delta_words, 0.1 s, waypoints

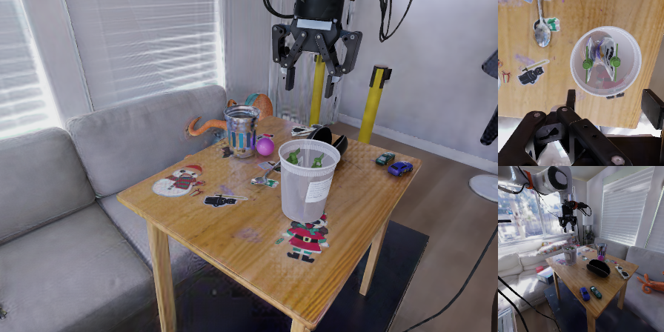R 103 172 540, -2 100 0, 85 2 -53, 68. Camera 433, 0 52 86, 100 -1 0

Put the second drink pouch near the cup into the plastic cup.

R left 5 down 4 away 4 tipaway 0 open 20
